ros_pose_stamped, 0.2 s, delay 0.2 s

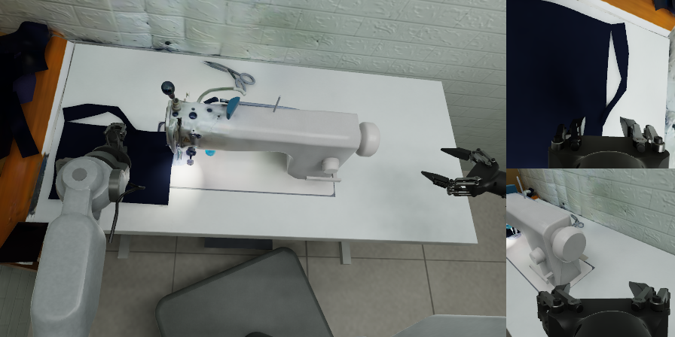R 291 -453 198, 75 31 -59, 36 -93 -4, 89. L 646 173 47, 63 -22 -74, 69 -26 67, 54. Camera 211 144 865, 28 -27 -92, -39 -91 15
right_pose: {position: {x: 0.2908, y: -0.4526, z: 0.1979}, orientation: {x: -0.878, y: -0.154, z: -0.443, w: 0.100}}
right_gripper: {position: 0.0894}
left_pose: {position: {x: 0.6459, y: 0.1726, z: 0.0474}, orientation: {x: 0.766, y: 0.533, z: 0.209, w: 0.292}}
left_gripper: {position: 0.0544}

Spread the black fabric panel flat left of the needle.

left_pose: {position: {x: 0.6778, y: 0.1780, z: 0.0442}, orientation: {x: 0.751, y: 0.534, z: 0.225, w: 0.315}}
left_gripper: {position: 0.0604}
